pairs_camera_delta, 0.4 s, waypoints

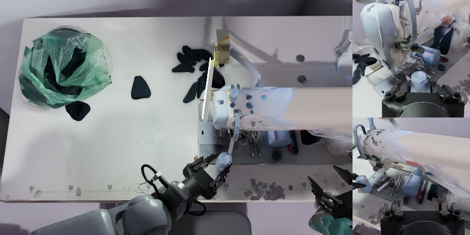R 332 128 960, -30 -49 82, 93 -36 12, 66. L 117 105 1038, 62 -39 68, 69 69 -23, 35. Camera 1091, 0 -32 -95

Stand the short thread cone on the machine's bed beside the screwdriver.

R: rotation rx=+0.0 ry=+0.0 rz=+0.1 grip=+1 | L: position x=+44 y=-19 z=+24 rotation rx=-0.3 ry=+0.3 rz=+0.3 grip=-35
